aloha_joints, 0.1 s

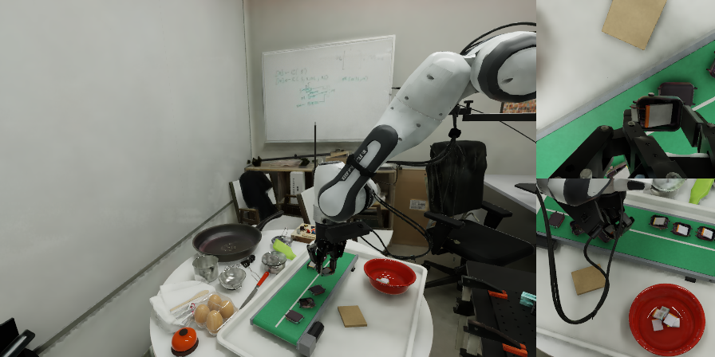R joints 23 36 -21 -116 25 149 19, 594 23 116, 1 2 -100, 56 83 2, 44. Camera 331 745 604, 53 -81 -24, -84 -54 -4
[0.410, 0.621, -0.363, -2.025, 0.442, 2.595, 0.337, 0.50]

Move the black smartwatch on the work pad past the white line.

[0.263, 0.820, -0.285, -1.697, 0.324, 2.477, -0.026, 0.05]
